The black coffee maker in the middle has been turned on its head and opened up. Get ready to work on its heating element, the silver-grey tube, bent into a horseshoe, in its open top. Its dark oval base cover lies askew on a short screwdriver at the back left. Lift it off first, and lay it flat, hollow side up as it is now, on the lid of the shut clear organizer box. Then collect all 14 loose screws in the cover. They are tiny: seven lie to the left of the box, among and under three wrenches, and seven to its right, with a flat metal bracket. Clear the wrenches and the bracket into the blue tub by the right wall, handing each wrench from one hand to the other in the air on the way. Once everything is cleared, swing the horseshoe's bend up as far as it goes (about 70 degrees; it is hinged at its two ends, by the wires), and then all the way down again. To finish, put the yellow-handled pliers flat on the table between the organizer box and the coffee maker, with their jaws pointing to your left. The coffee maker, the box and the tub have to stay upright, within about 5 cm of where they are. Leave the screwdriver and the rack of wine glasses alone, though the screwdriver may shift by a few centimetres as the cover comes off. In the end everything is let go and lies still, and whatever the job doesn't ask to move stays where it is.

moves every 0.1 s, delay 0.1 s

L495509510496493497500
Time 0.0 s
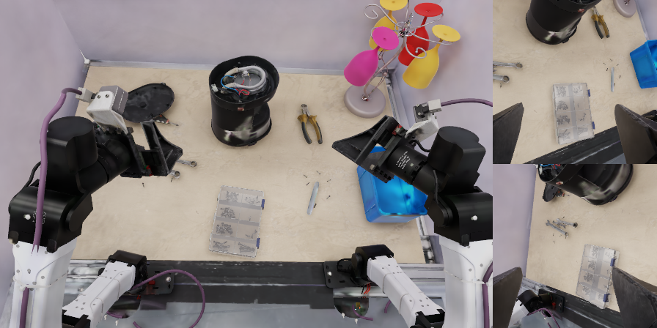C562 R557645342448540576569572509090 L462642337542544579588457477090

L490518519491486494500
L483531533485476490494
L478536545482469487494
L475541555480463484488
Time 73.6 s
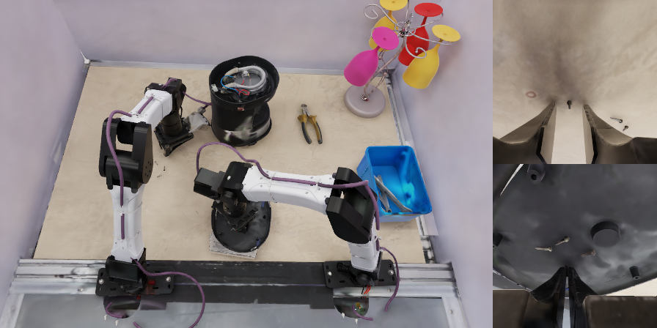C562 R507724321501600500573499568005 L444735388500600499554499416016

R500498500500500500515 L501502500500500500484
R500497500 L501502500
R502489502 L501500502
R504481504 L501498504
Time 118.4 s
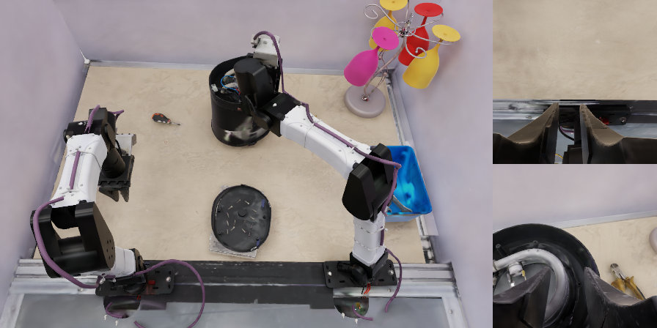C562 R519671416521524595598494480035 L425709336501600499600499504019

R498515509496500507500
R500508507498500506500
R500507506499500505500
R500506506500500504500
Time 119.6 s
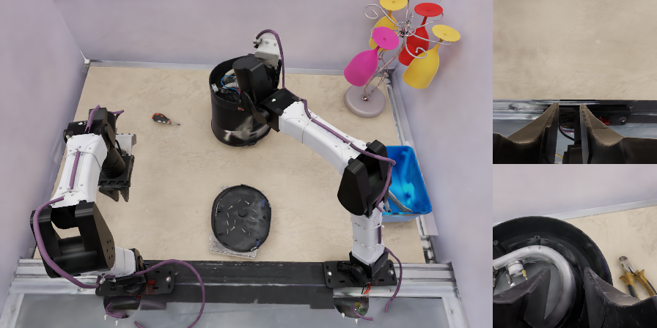C562 R518674418519528594598499480035 L425709336501600500600499504019

R500502500
R500502499
R501502499
R501501498
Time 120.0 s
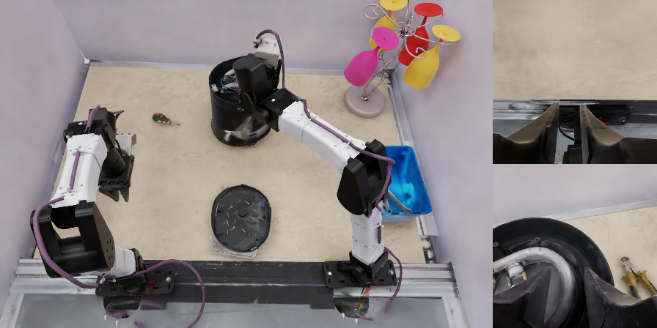C562 R518674419519528594598500480035 L425709336501600500600499504019

R501502498
R501501499
R501501499
R501502499
R501501499
R500502499499500499465
R499503499499500499465
R501503498499500499477
R502504498499501498482
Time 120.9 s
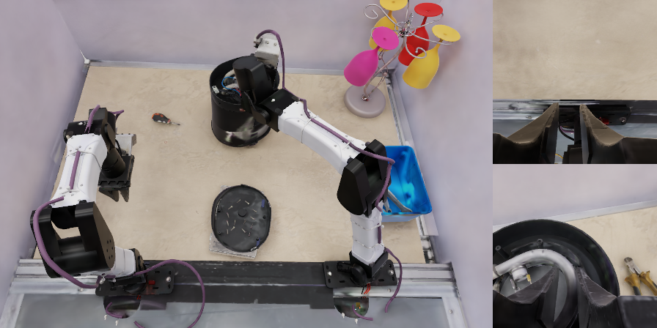C562 R517674419518528594598501481019 L425709336501600500600499504019

R502504498499501498482
R502504498499501498482
R503501498498501494490
R504499497498501491490
R504496497498501486490
R505493498497501481490
R505488498497502475490
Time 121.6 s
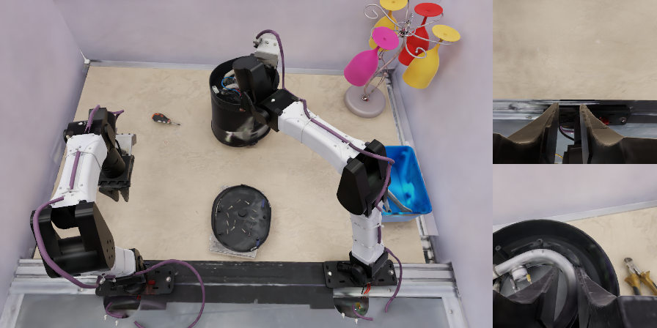C562 R517673419519527594598497481019 L425709336501600500600499504019

R506485498497502471490
R505483498497502469490
R504483498497502468490
R503482498496502468490
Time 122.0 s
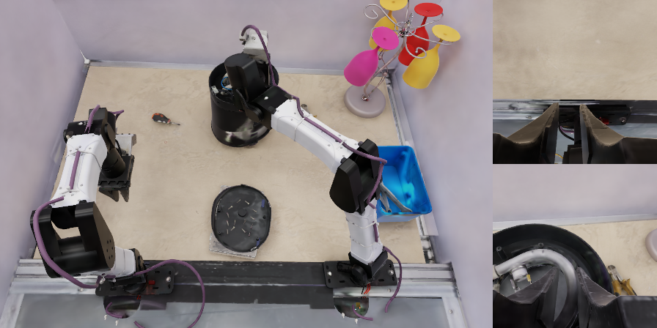C562 R515669419523523594596480481019 L425709336501600500600499504019

R502482498496502469490
R501482498496502469490
R500482498497502469490
R499482498497502470490
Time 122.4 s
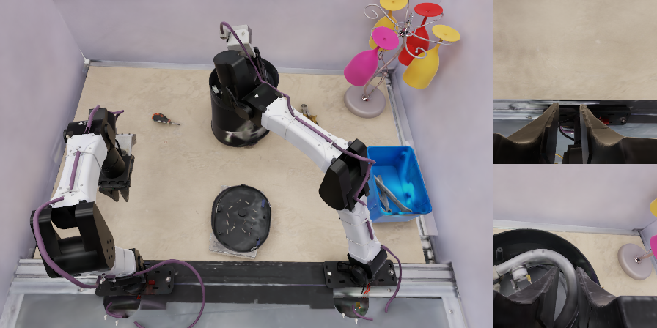C562 R513665419528518594589458481019 L425709336501600500600499504019

R498482498497502470490
R497482499497502470490
R496481498497502470490
R495482499497503470490
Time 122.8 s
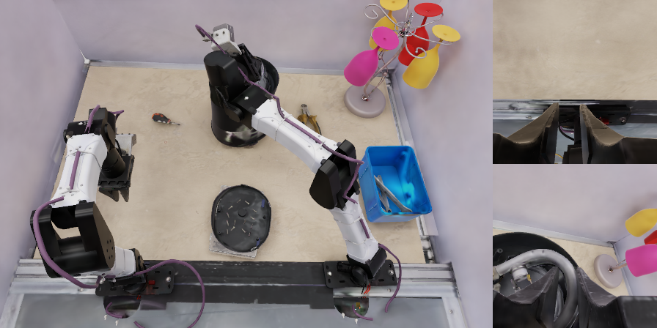C562 R510662419531512594578440481019 L425709336501600500600499504019

R494481498497502471490
R493482498497502471490
R493482498497502472490
R493482499497503471490
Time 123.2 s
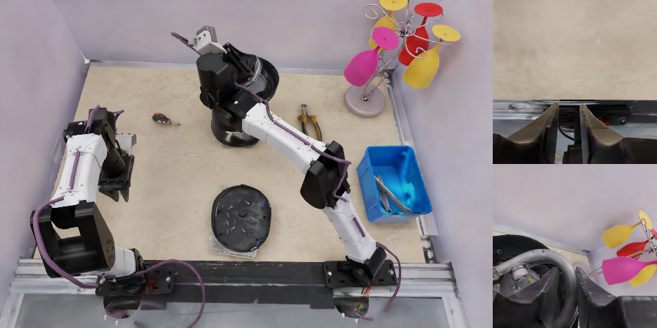C562 R507659419533505594563424482019 L425709336501600500600499504019

R492482499496503471490
R492483499496503471490
R492484498497502472490
R492485498497502473490
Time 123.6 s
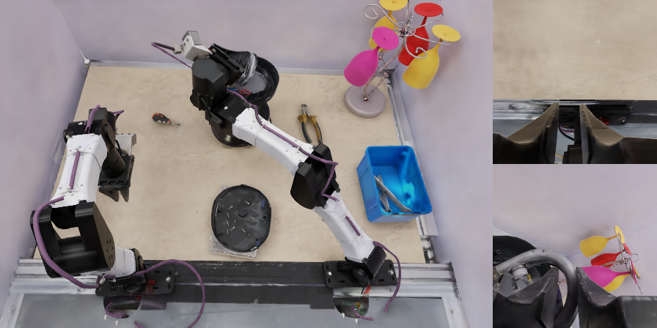C562 R502657420534498594543412483019 L425709336501600500600499504019

R491486498497502473490
R491487499497501475490
R492489500498501477490
R494491500498500482490
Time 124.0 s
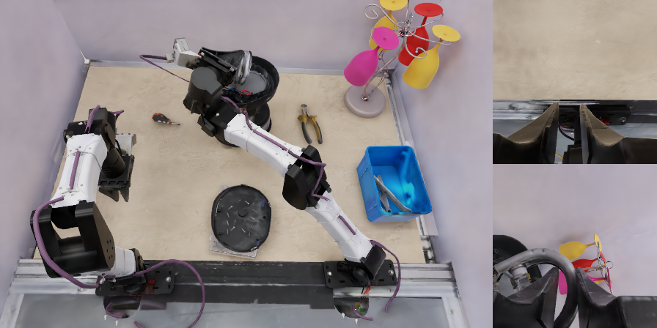C562 R499657419534492594525405483019 L425709336501600500600499504019

R495493501498500485490
R498493501498500488490
R498494502498500490490
R498494502498499491490
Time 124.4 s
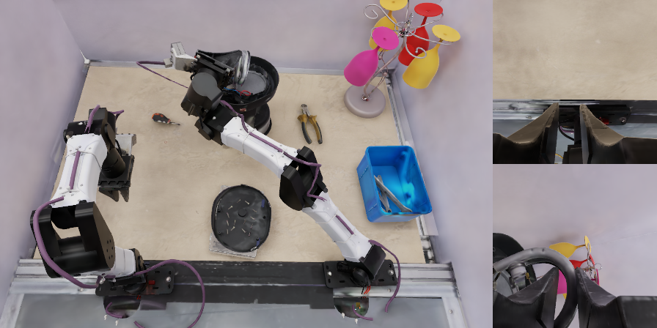C562 R498657419534490593519403483019 L425709336501600500600499504019

R498494502498499492490
R498494502498499493490
R498494502498499493490
R498494502498499493490
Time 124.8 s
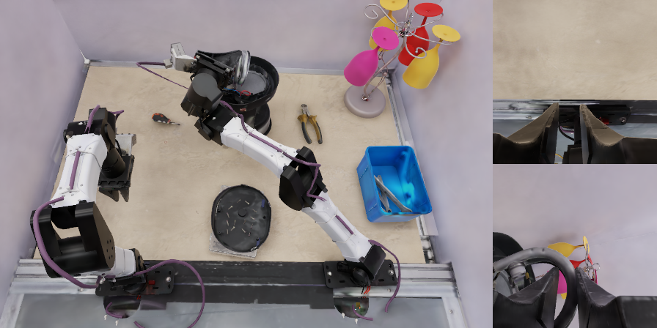C562 R498657419534490593518403483019 L425709336501600500600499504019

R499493501498499494490
R499493501499499495490
R499494500499499497490
R499493500
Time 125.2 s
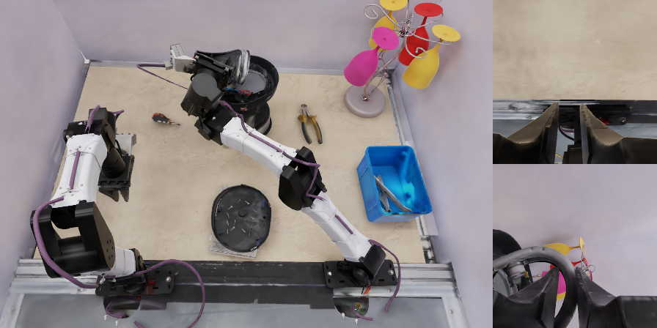C562 R498657420534490594511402486018 L425709336501600500600499504019

R499494499
R500494498502499503490
R501494497503500504490
R501494497503500504490
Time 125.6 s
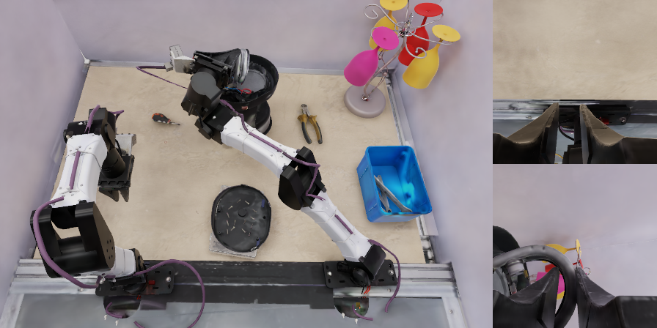C562 R498657420533491594509401487018 L425709336501600500600499504019

R503500498503500507490
R504506498503501510490
R507508499503501514490
R508509498503501518490
R511510498503501523490
R512511498503501527490
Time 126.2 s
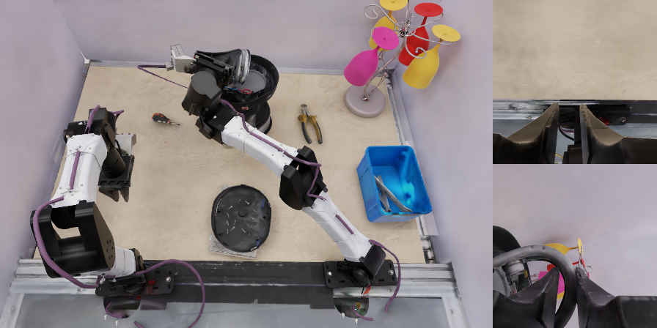C562 R499657420534492594513402487018 L425709336501600500600499504019

R513512499504500529490
R515513499504500530490
R515514499505501531490
R515515499505501531490
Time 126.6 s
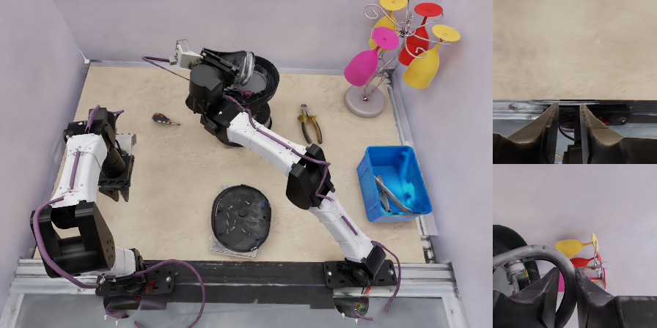C562 R503657419535499594531406488018 L425709336501600500600499504019

R514516500505501531490
R514516501505502532490
R514517501505502532490
R513518502505502532490
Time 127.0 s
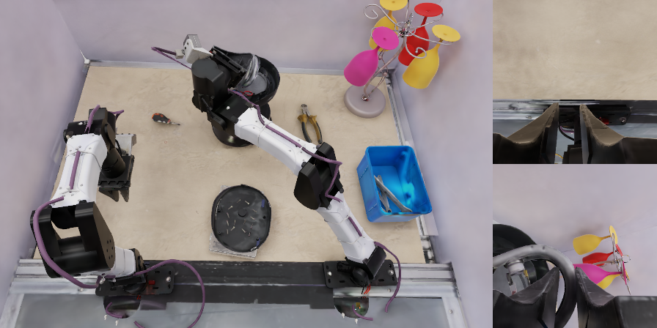C562 R506658418534504594544411488018 L425709336501600500600499504019

R513519501506503533490
R513519502506503533490
R512520502506503534490
R511520502506503534490
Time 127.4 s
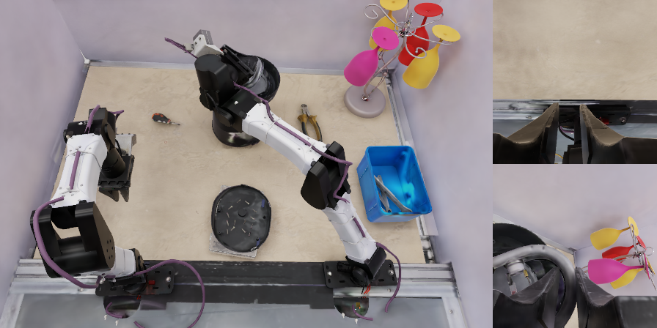C562 R509660418533510594559420488018 L425709336501600500600499504019

R510521503507504534490
R509521503507504534490
R508521504507504534490
R507522505507505535490
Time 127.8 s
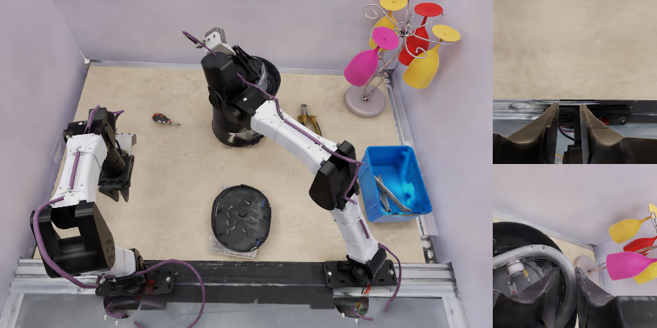C562 R512662417530515594573432488017 L425709336501600500600499504019

R507522506507505535490
R506521506507506535490
R507521506507506535490
R507521507507507535490
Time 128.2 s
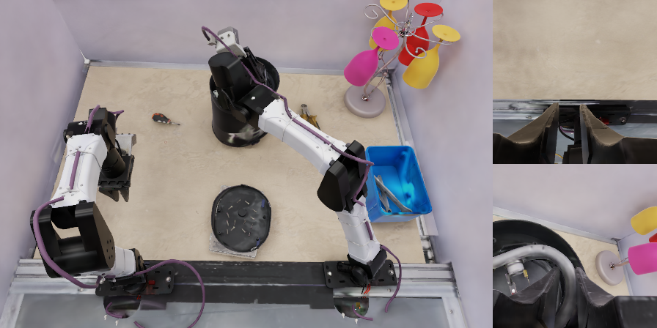C562 R514665417525521594584447489017 L425709336501600500600499504019

R507520506507507535490
R506520507507508534490
R506520507507508534490
R505519507507508533490
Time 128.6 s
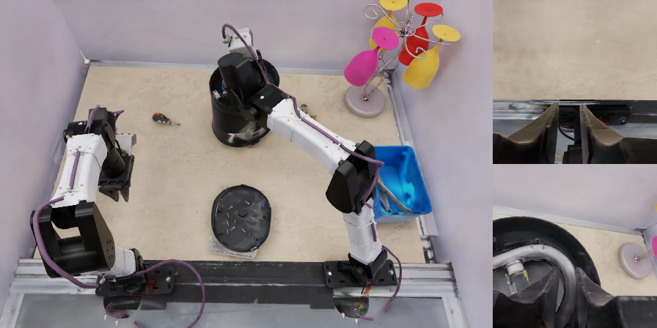C562 R515669417521526594593464489017 L425709336501600500600499504019

R505518507507509530490
R504516508507509527490
R504513507506509523490
R505512507506509520490
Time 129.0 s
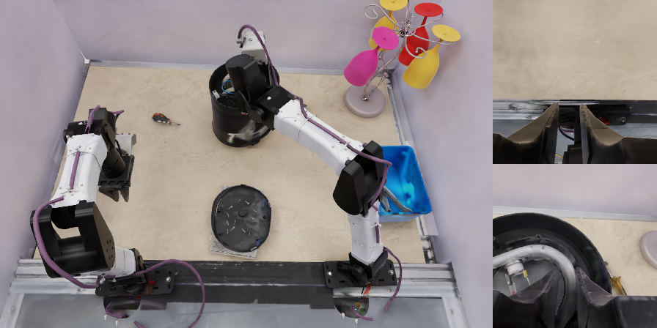C562 R516672416517530594597480489017 L425709336501600500600499504019

R507509508506509516490
R507508507506509513490
R505507507506509512490
R504506507506508512490
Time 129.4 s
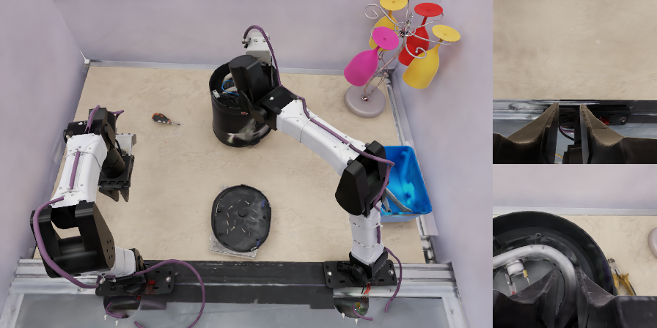C562 R517672416517531594598483488018 L425709336501600500600499504019

R504506507506508512490
R504507507506508512490
R503506507506508512490
R501505508506508511490
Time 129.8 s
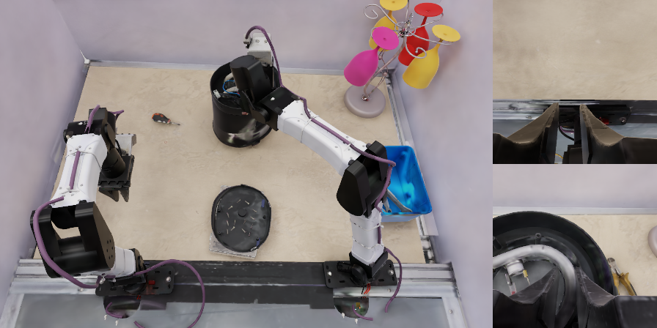C562 R518673416517531594598484488018 L425709336501600500600499504019

R501506508506508511490
R501505508506508511490
R501505507506507511490
R500505507506507510490
R500505507506507510490
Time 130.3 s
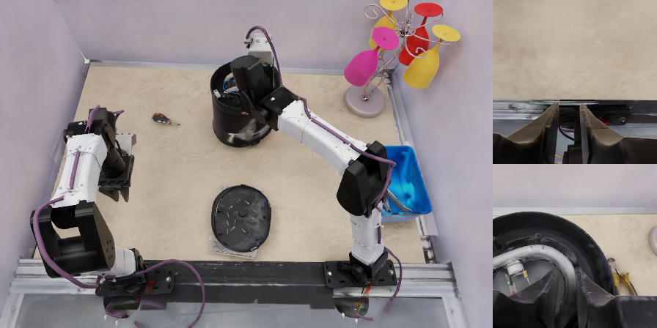C562 R518673416517530594598485487018 L425709336501600500600499504019

R500505507506507510490
R500505507506507510490
R500502507505507510514
R500498507505507510512
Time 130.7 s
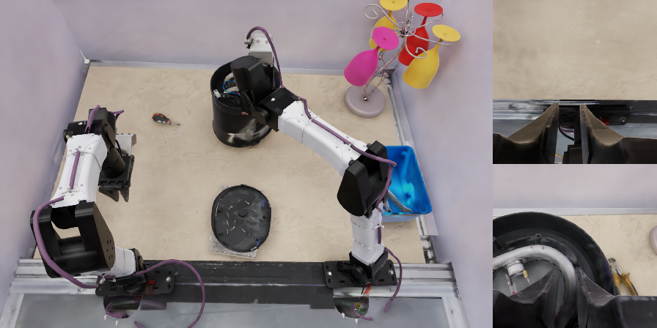C562 R518673416517530594598485487018 L425709336501600500600499504019

R500497507505507509511
R500495505504505507500
R499487502505503505500
R500480501506503504500
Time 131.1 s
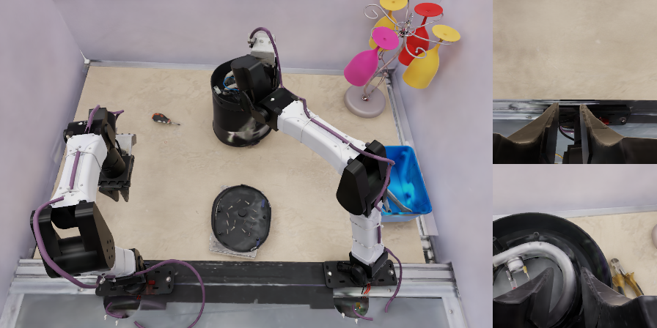C562 R518673417519529594598490483029 L425709336501600500600499504019

R501469499508503504500
R502459497510502503500
R503450493512501503500
R505442490514501504500
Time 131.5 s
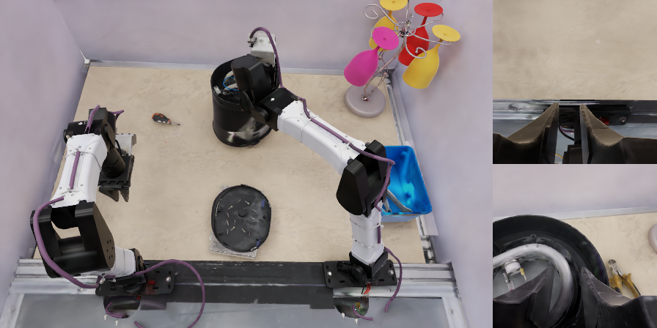C562 R519672418521527594598488482029 L425709336501600500600499504019

R508436485515501505500
R509434480516501505500
R510436476516500505500
R509441475515500504500
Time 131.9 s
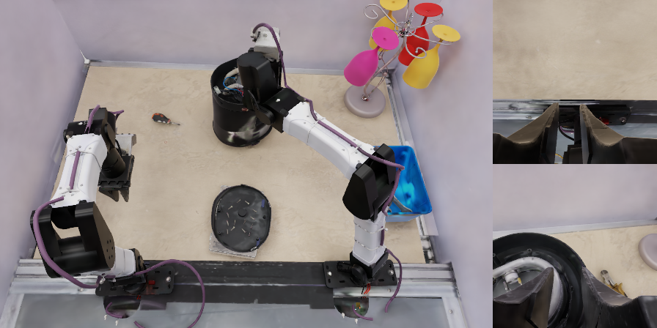C562 R522660415521518596597489481029 L425709336501600500600499504019

R521460476509499504500
R533475478504499505500
R548492477494496506500
R555499478486492508500
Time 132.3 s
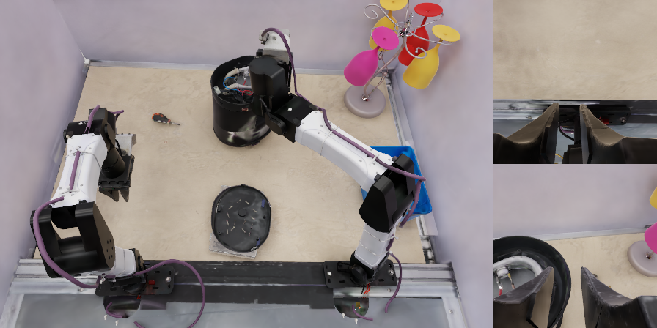C562 R529656409520516597597487482029 L425709336501600500600499504019

R563513477476489509500
R564528473469486509500
R552555473463483509500
R538577475459481508500
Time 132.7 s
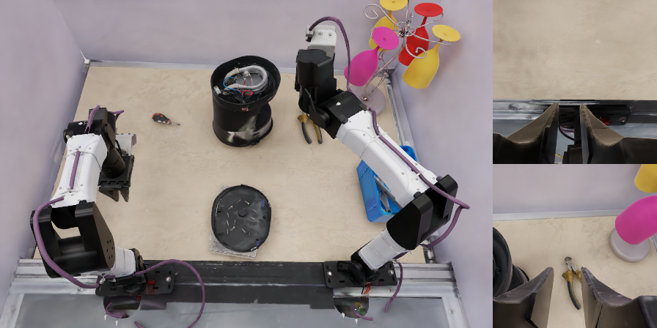C562 R554660405515537592599488489029 L425709336501600500600499504019

R514592482457480509500
R496598488457479509500
R485599497458479509506
R482598503459480508506
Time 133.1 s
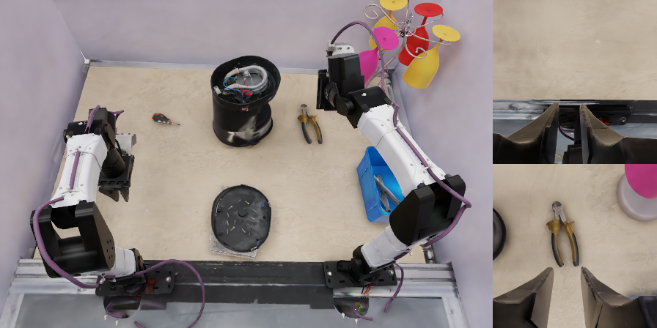C562 R561689403501573568599492507030 L425709336501600500600499504019

R485583511473489501505
R488568520488498493500
R489552522499501493500
R489543528505501495500
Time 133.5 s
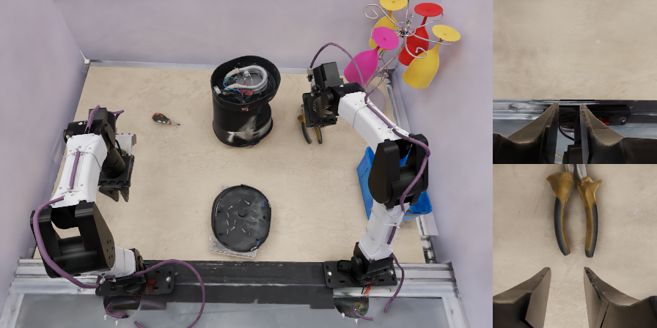C562 R560718405501590544598491516034 L425709336501600499600499504019

R490533527507501499500
R494528523506501500500
R494516517505501501500
R495505513505501501500
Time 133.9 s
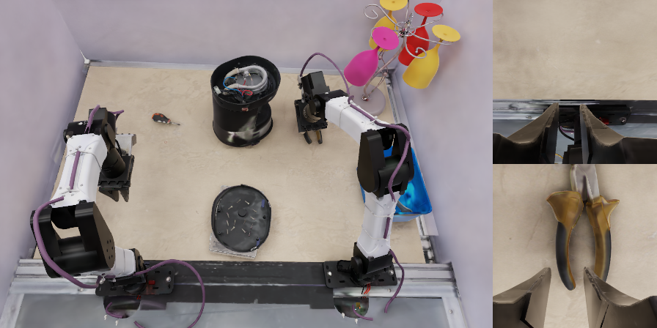C562 R559729410502589546598489515034 L425709336501600499600499504019

R496499509505501501500
R496497507504501501500
R497503505503501500500
R497508505
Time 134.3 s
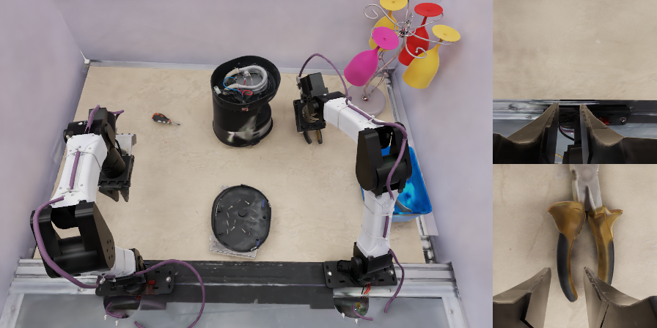C562 R558729411502588548598490515034 L425709336501600499600499504019

R497513504
R497518502
R497515502
R497509502
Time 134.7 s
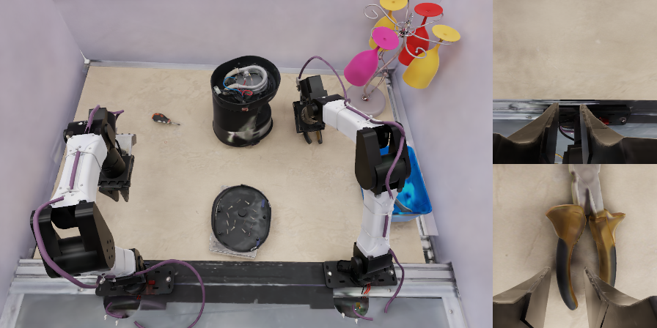C562 R559733411503588548598489515034 L425709336501600499600499504019

R496503503
R496501503
R496501503
R496501504
R496501503
R496501503
R496501504
R496501504
R496501503
R496501503
R496501503
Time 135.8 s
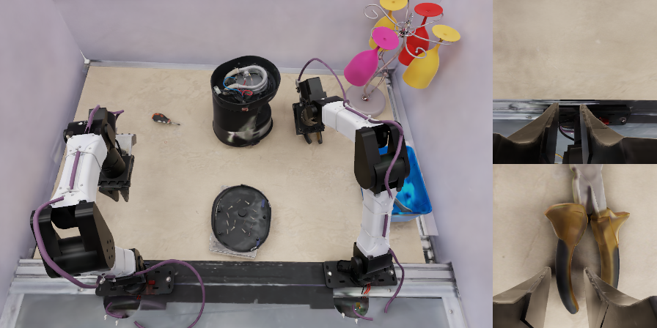C562 R559734411503587548598489515034 L425709336501600499600499504019

R497501503
R498502500
R499502498
R500502498
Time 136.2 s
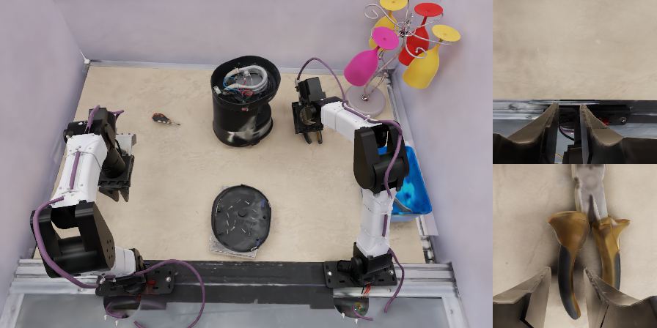C562 R558734413503586550598489514034 L425709336501600499600499504019

R500502498
R500502497
R500502498
R500502498
R500501498
R500501498
R500501498
R500503498499500500466
R500504498499500500466
R500503498499499500478
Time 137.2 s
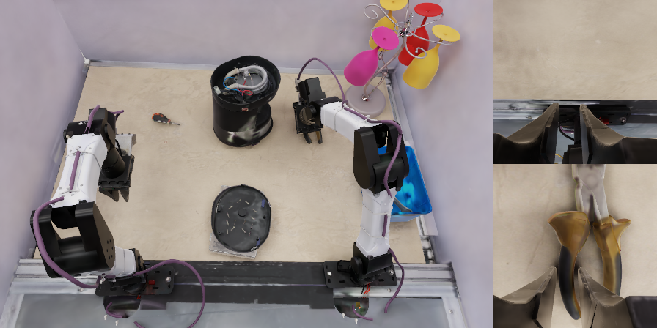C562 R558734413503586550598489514016 L425709336501600499600499504019

R500503498499499500485
R500500498499499500485
R500498498499499500485
R500489496
R501481494
R500471487
R499460480
R495451466499489500490
R492441454500478501490
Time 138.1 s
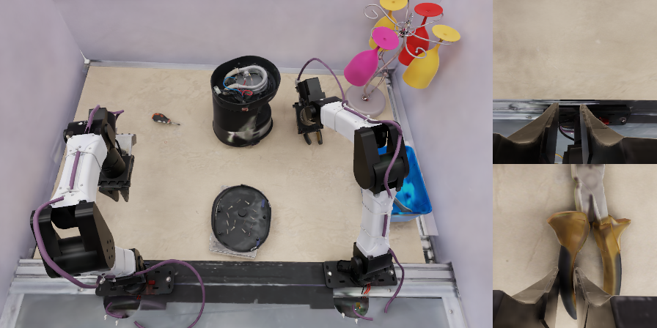C562 R558734409503589546598489514016 L425709336501600499600499504019

R486436446503465502490
R480431448508456503490
R475431455513451505490
R470434458515448507490
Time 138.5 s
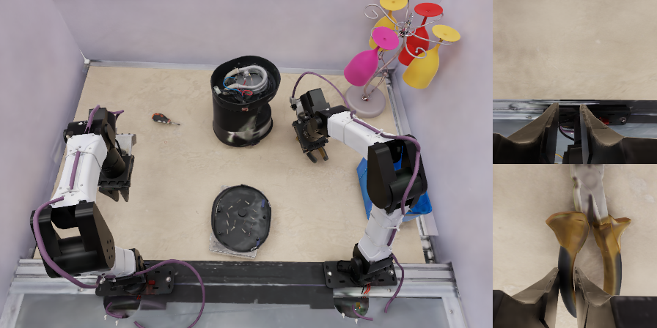C562 R556727386490593535589493545016 L425709336501600499600499504019

R461441461515447508490
R454448462514446508490
R442456472513446508490
R431462480512445509490
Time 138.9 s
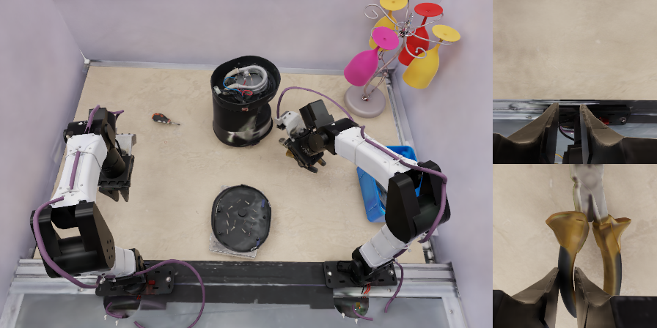C562 R546719370472592526559495581016 L425709336501600499600499504019

R424468495511446510490
R419470509511447511490
R418476522511456512490
R421481525512464513490
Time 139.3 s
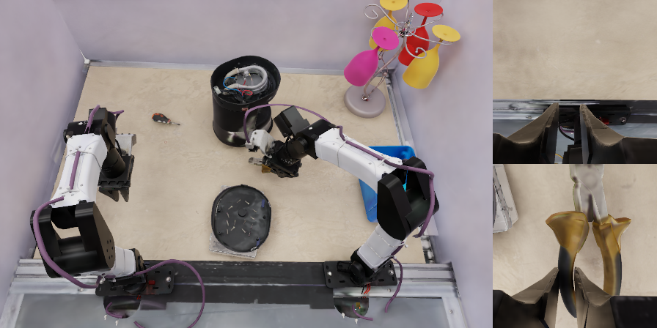C562 R527721365462592507516499599016 L425709336501600499600499504019

R434487520511476513490
R443491517510485513490
R455492518510491513490
R462492522511494514490
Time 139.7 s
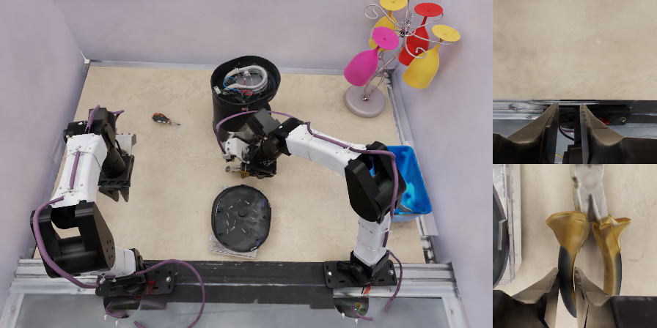C562 R516730364463593499499501600016 L425709336501600499600499504019

R467486524512496515490
R471482524512496515490
R474484521511496514490
R478485517509496513490
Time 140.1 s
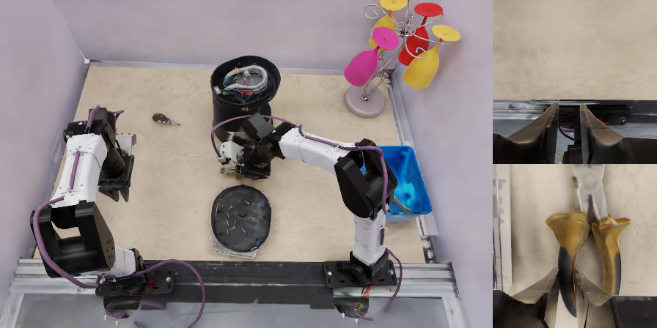C562 R513732366461592501499498600016 L425709336501600499600499504019

R478489516509496512490
R478492516509496512490
R478494516509496512490
R477496516508496512490
